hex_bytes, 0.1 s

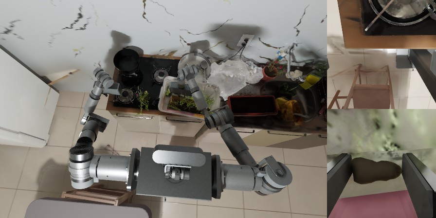R 138 1233 532, 11 99 -3, 96 -12 -25, 37. L -339 1143 496, -1 100 0, 99 1 -10, 80. Camera 1308, 0 94 33, 100 0 0

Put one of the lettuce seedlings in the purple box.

7FE8037CE800800800931800800800800800800000
